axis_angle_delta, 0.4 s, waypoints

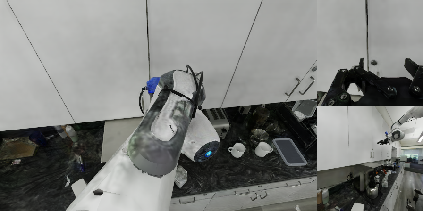R 672 -40 768, 93 32 -17, 32 -95 0, 88. Camera 153 -60 1166, 70 6 -72, 9 -100 0

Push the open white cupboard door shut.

position: 0.3 0.0 0.1; rotation: -0.59 -0.80 -0.10 0.2; gripper: 8.7
